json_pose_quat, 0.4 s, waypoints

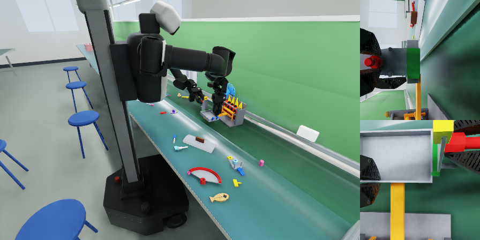R 451 -11 68, 0 1 -100, 99 13 0, 3. L 396 101 123, 12 -96 -27, 99 12 2, 20. Camera -78 -940 647, 23 83 -51, 96 -27 0
{"right": {"position": [0.451, -0.011, 0.068], "rotation": [0.001, -0.661, -0.750, -0.002], "gripper": 0.003}, "left": {"position": [0.396, 0.101, 0.123], "rotation": [0.460, 0.531, 0.592, -0.395], "gripper": 0.020}}

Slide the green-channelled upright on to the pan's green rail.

{"right": {"position": [0.451, -0.011, 0.071], "rotation": [-0.001, -0.662, -0.749, -0.001], "gripper": 0.018}, "left": {"position": [0.396, 0.103, 0.125], "rotation": [0.458, 0.529, 0.595, -0.395], "gripper": 0.035}}
